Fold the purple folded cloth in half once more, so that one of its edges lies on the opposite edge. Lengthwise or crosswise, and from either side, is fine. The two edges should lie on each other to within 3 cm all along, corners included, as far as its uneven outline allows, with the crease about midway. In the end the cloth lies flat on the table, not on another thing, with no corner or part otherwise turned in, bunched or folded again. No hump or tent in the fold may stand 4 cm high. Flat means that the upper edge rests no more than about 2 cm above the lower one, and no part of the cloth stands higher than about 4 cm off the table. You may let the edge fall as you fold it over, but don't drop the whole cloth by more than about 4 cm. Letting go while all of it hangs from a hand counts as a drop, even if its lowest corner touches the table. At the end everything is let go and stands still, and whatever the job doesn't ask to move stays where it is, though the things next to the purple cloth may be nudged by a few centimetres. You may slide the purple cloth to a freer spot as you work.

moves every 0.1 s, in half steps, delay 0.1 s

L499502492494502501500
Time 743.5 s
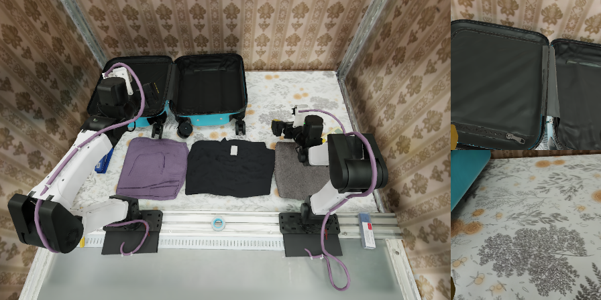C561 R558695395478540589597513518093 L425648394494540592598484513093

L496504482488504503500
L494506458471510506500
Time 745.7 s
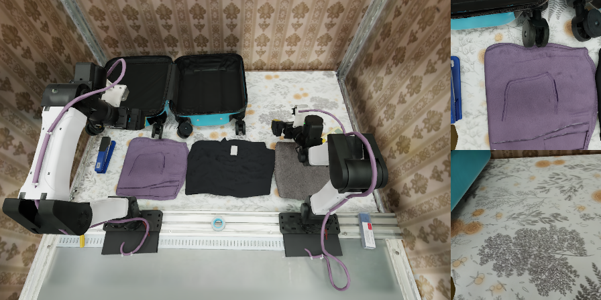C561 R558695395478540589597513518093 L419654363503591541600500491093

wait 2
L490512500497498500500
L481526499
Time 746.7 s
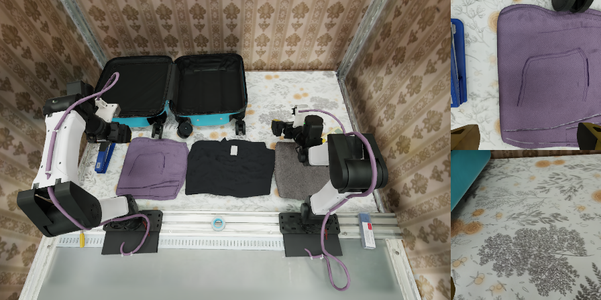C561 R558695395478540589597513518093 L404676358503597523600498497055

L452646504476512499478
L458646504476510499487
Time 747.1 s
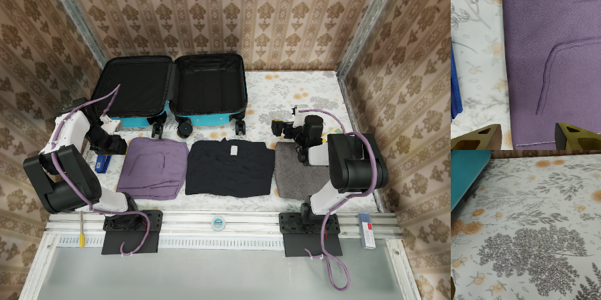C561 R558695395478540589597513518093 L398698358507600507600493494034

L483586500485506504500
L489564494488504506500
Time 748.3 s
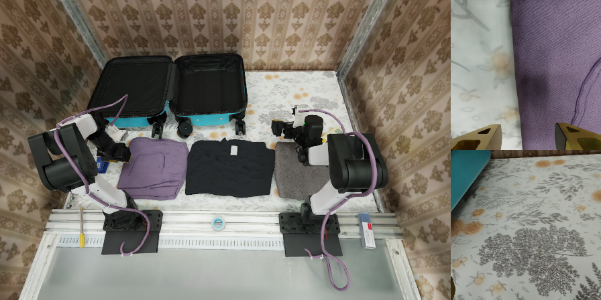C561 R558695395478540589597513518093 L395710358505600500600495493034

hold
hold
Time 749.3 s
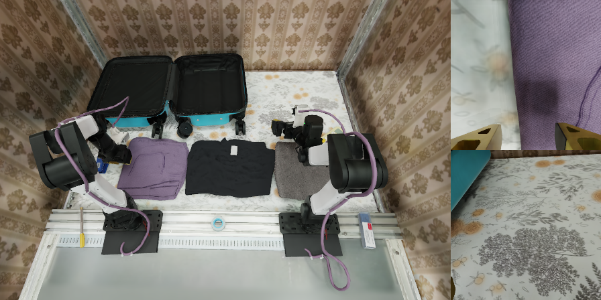C561 R558695395478540589597513518093 L395713357505600499600495493034

L498514506
L498514506
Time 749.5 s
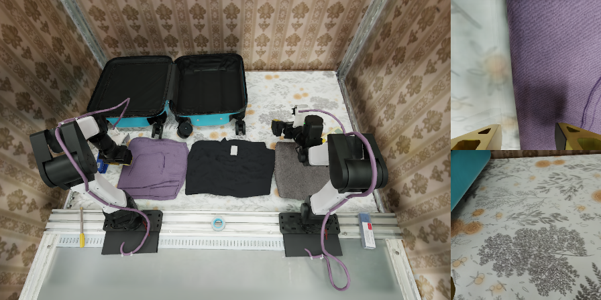C561 R558695395478540589597513518093 L395714357505600499600495493034

L498514506
L499514504
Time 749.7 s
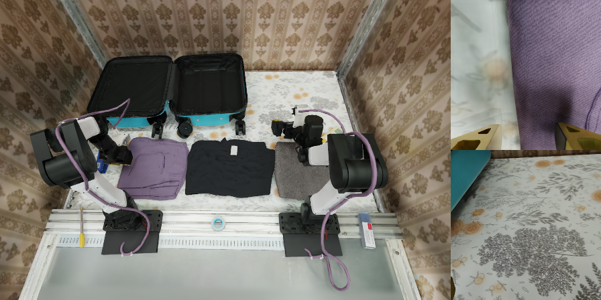C561 R558695395478540589597513518093 L395715357505600499600495493034

L499516504
L500500500
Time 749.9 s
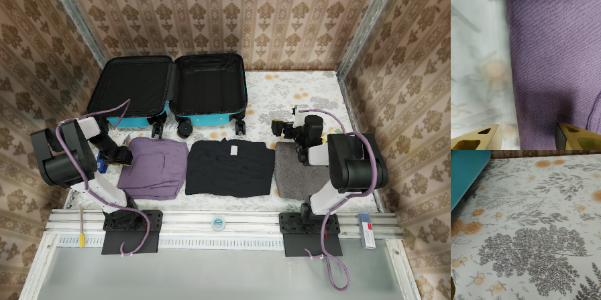C561 R558695395478540589597513518093 L395715357505600499600495493034

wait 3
L500502503502500501466
L500502503502500501466
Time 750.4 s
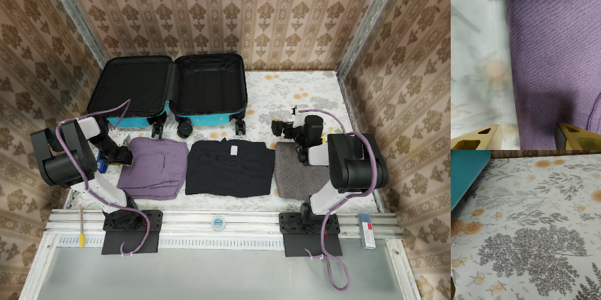C561 R558695395478540589597513518093 L396715357506600499600494493016

L494504501499500504485
L498504499500500500492
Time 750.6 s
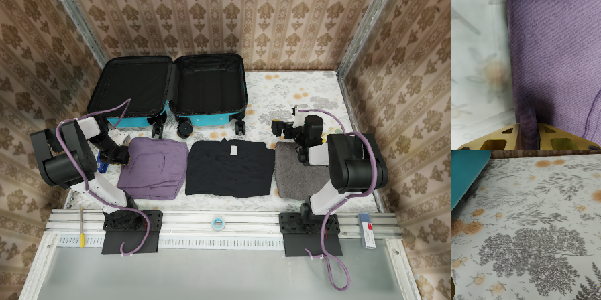C561 R558695395478540589597513518093 L395715358505600499600495492009

L498504499500500500492
L500504500500500500492
hold
L501504498
L500504497
L500504497
L500500497
L502496497
L499484492
L496470489499500502492
L491452478499498504492
L487434468500498507492
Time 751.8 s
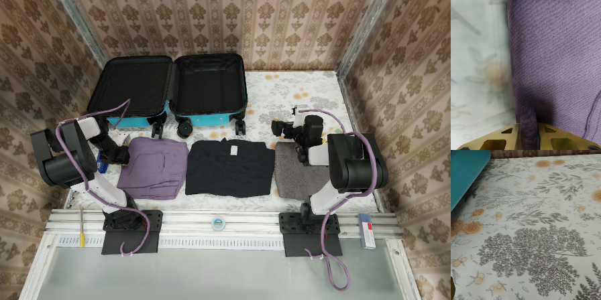C561 R558695395478540589597513518093 L395715358505600500600495493009

L492410460498498516492
L499396457499498524492
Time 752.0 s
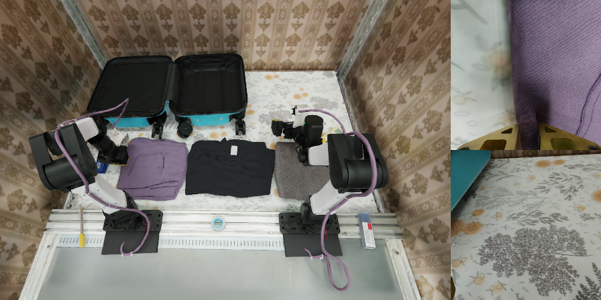C561 R558695395478540589597513518093 L394711356503600501600497494009

L525390466497500530492
L545384476499500532492
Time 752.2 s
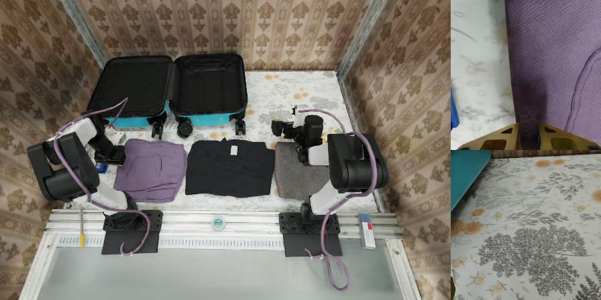C561 R558695395478540589597513518093 L395704353496600501600504494009

L565390483499498532492
L569398481501492533492
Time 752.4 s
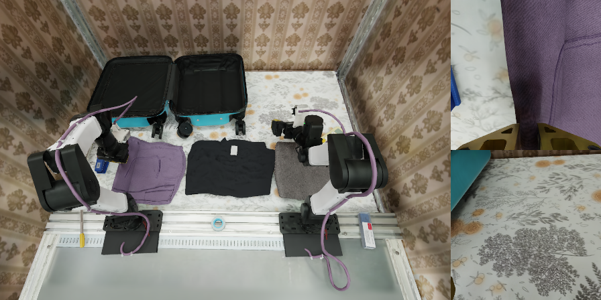C561 R558695395478540589597513518093 L402698353489599501599511489009

L575412479501488533492
L579422477502486534492
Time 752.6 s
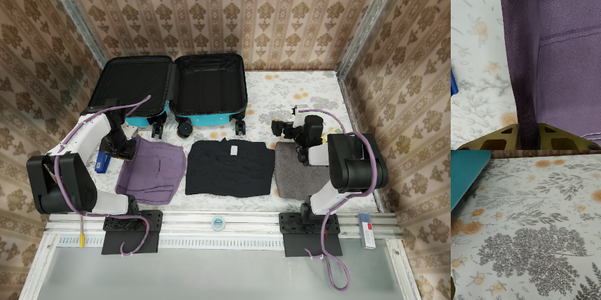C561 R558695395478540589597513518093 L410693353481598501597519487009

L582440476505484534492
L583454479504482535492
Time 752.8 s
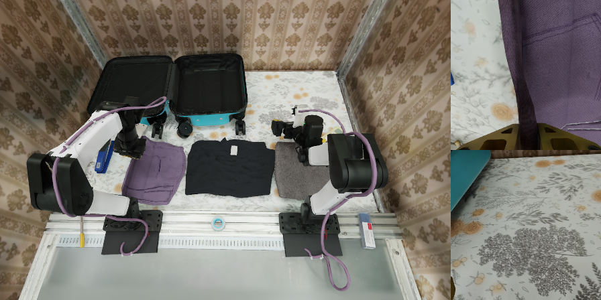C561 R558695395478540589597513518093 L418689352474597502595526485009

L579476481504480535492
L577488483507480535492
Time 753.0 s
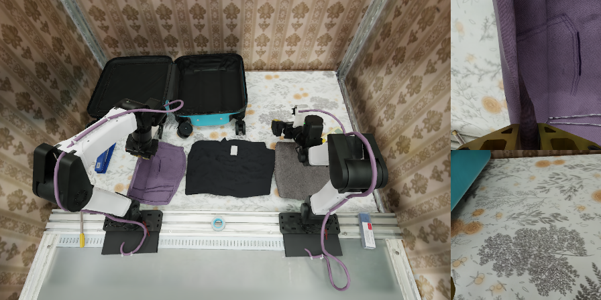C561 R558695395478540589597513518093 L427690351466594501593533485009

L573502485509480534492
L571512485509482534492
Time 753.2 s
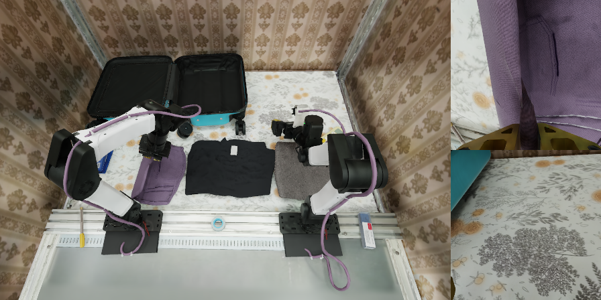C561 R558695395478540589597513518093 L435692350458591502590542487009

L565530486506484532492
L562542486506486529492
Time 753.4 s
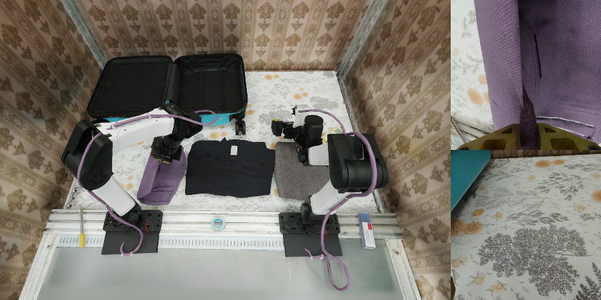C561 R558695395478540589597513518093 L442695350450587504586550488009

L548550488503486522492
L538548493505488516492
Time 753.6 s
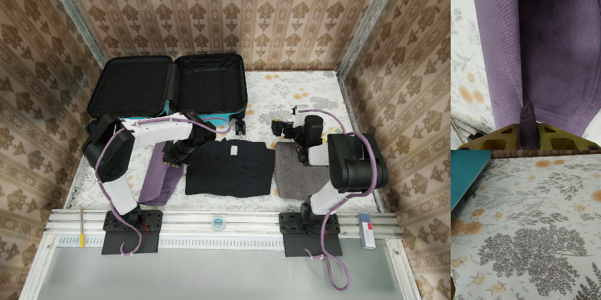C561 R558695395478540589597513518093 L446702348444583502582556489009

L529532501508490506492
L528522503507492500492
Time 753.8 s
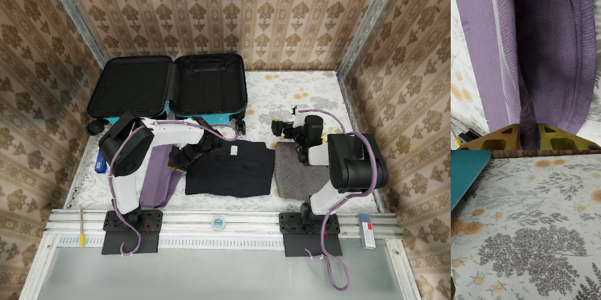C561 R558695395478540589597513518093 L448707348441581501580559491009

L519512504506494499492
L515506503
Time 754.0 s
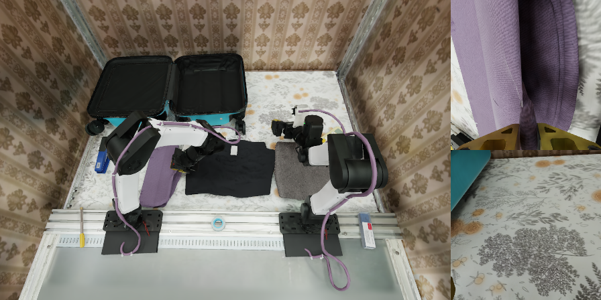C561 R558695395478540589597513518093 L449709348441581502580559493009

L514500505
L512498504
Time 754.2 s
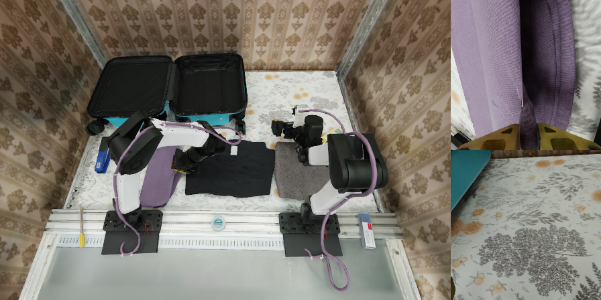C561 R558695395478540589597513518093 L449709348440580502580560494009

L512496504
L512496504
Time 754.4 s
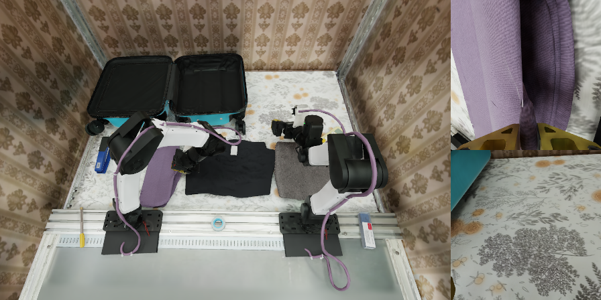C561 R558695395478540589597513518093 L449710348440580502580560494009

L512496504
L512496504
L512496504
L510496503
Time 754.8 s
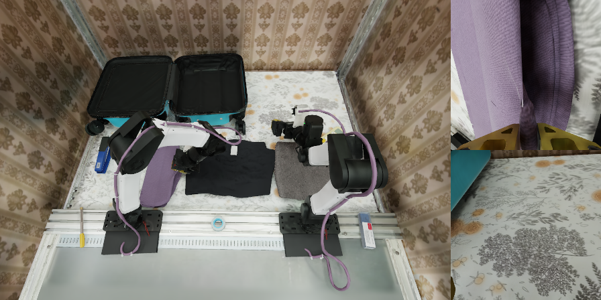C561 R558695395478540589597513518093 L449710348440580502580560495009

L509496502
L507496500
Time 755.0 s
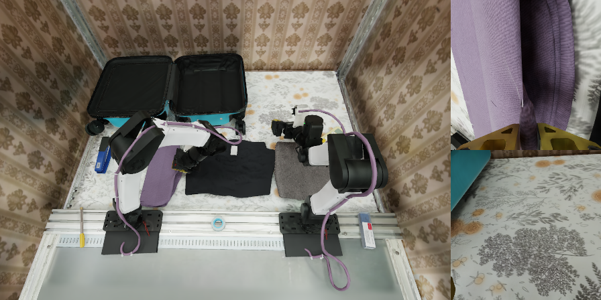C561 R558695395478540589597513518093 L450709348441580502580559495009

L504496498
L501498498
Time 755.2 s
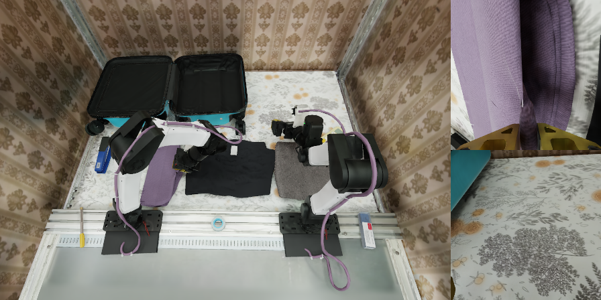C561 R558695395478540589597513518093 L450709348441581502581559495009

hold
hold
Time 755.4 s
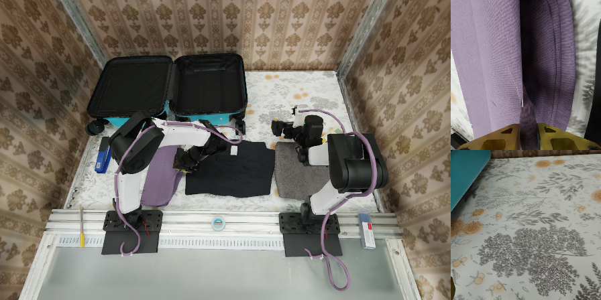C561 R558695395478540589597513518093 L450709348441581502581559495009

hold
L501498498497502500519
L501496498499502502519
L501494498499502502530
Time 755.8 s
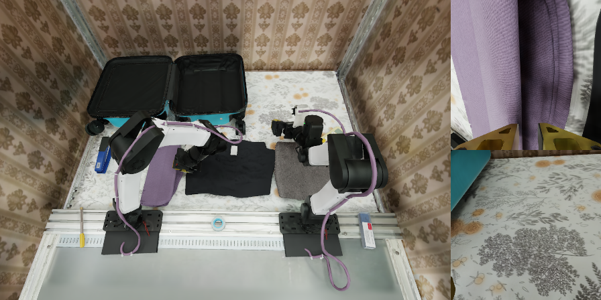C561 R558695395478540589597513518093 L452710348443582502582557496026

L491492498498500506516
L496482499500502503519
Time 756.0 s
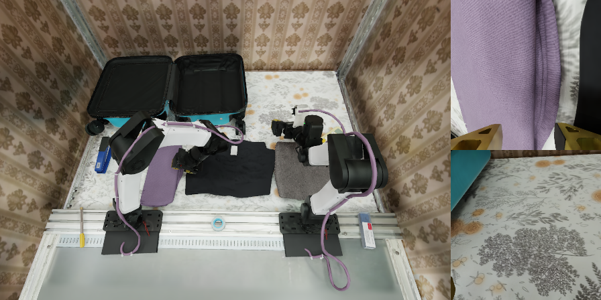C561 R558695395478540589597513518093 L452710348443582502582557495041

L498470499501504498511
L503440502506506489531
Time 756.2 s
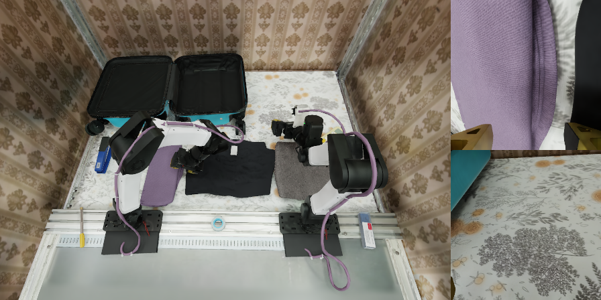C561 R558695395478540589597513518093 L453709348444583502583556495051

L508408506511508481526
L509380512515508473530
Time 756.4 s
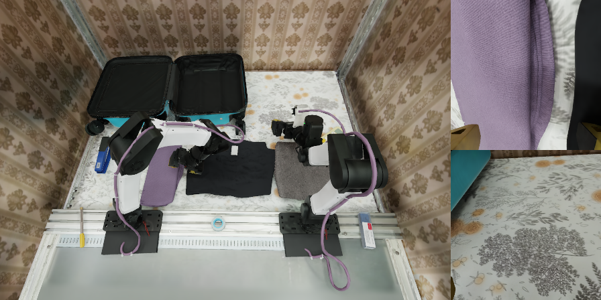C561 R558695395478540589597513518093 L455706349448586505585552496076

L501368513513510475517
L483384510506510485509
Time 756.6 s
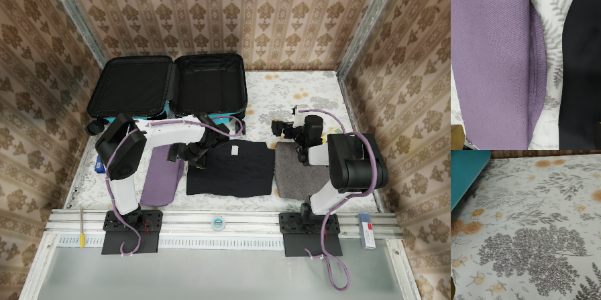C561 R558695395478540589597513518093 L459696351459590511591542497092

L471404506502508494500
L467432501500506500500
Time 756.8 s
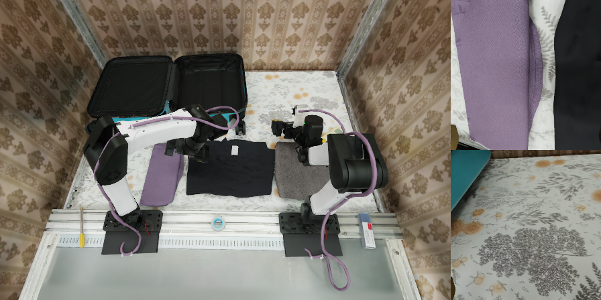C561 R558695395478540589597513518093 L460689352464592515593537495092

L466448499
L467462498
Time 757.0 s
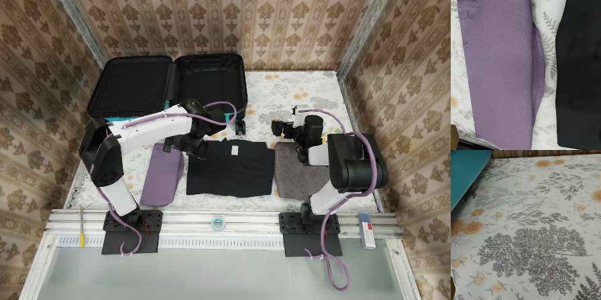C561 R558695395478540589597513518093 L459686352465592515593536494092

L470470497
L471476499
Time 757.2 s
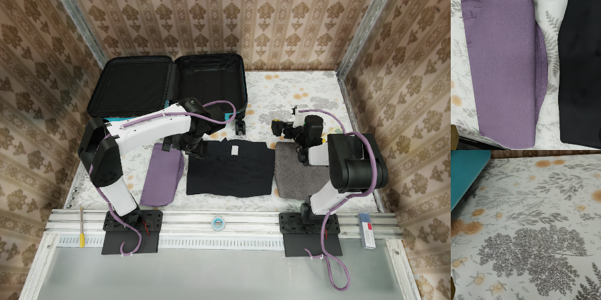C561 R558695395478540589597513518093 L459685352464592514593537494092

L473476500
L473476500
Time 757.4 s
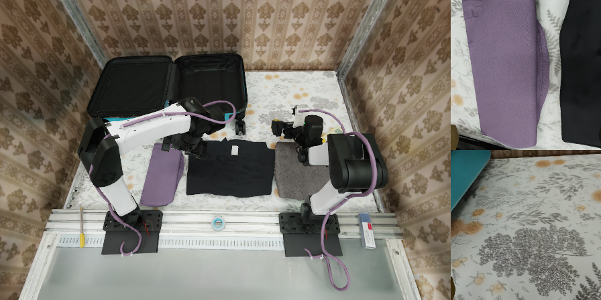C561 R558695395478540589597513518093 L459685352464592514593537493092

L474476501
L478480499
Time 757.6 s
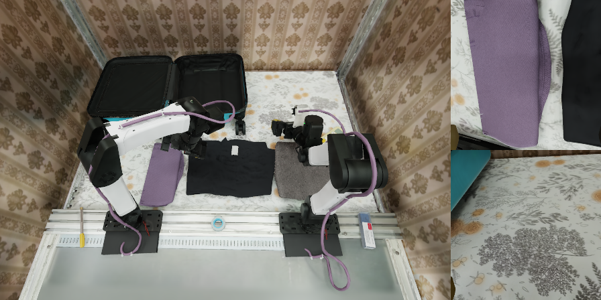C561 R558695395478540589597513518093 L458684352464592514593537494092

L484488501
L492494501
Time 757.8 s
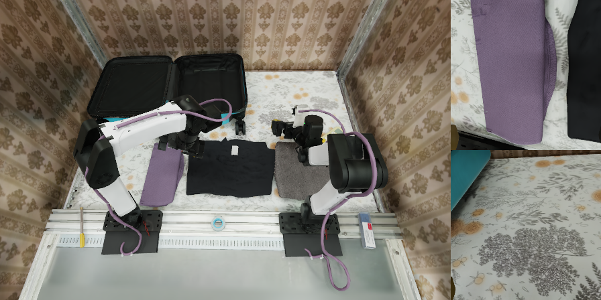C561 R558695395478540589597513518093 L456682352464592514593537494092

L496498505
L498500506
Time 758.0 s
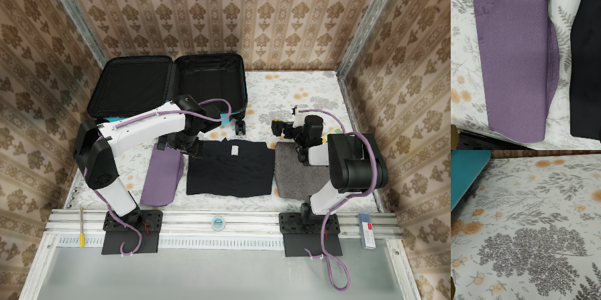C561 R558695395478540589597513518093 L456682352463592514592538494092

L499500504
L500502503
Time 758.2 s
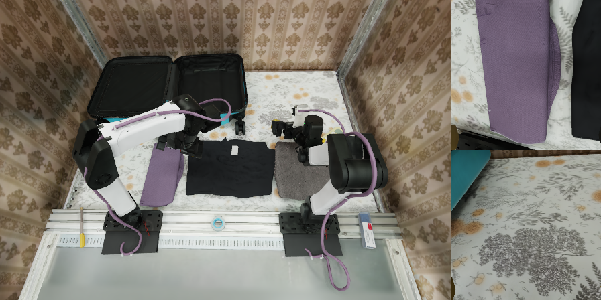C561 R558695395478540589597513518093 L456682352463592514592538494092

L500502503
hold
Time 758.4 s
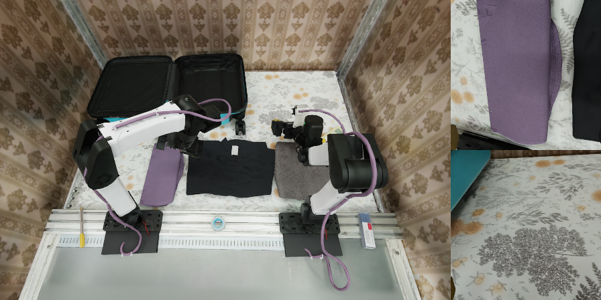C561 R558695395478540589597513518093 L455682352463592514592538494092

hold
hold
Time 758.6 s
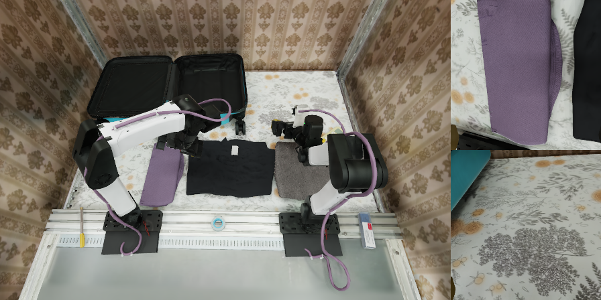C561 R558695395478540589597513518093 L455682352463592515592538494092

hold
hold
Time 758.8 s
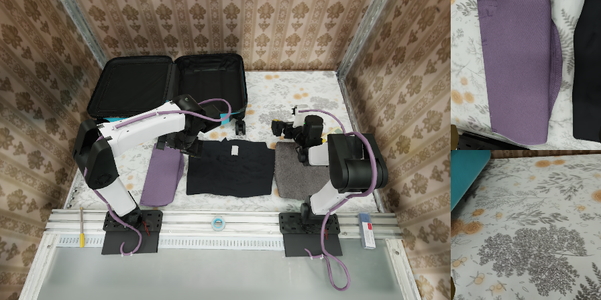C561 R558695395478540589597513518093 L455682352463592515592538494092

hold
hold
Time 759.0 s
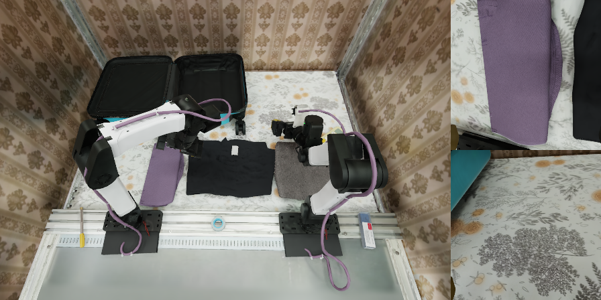C561 R558695395478540589597513518093 L455682352463592515592538494092

hold
hold
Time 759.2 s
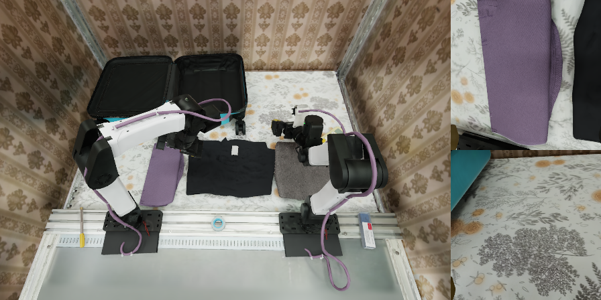C561 R558695395478540589597513518093 L455682352463592515592538494092

hold
hold
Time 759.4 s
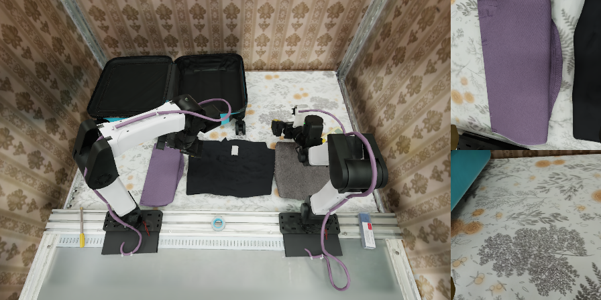C561 R558695395478540589597513518093 L455682352463592515592538494092

hold
hold
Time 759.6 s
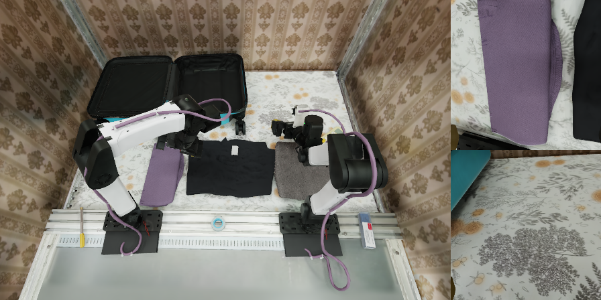C561 R558695395478540589597513518093 L455682352463592515592538494092

done
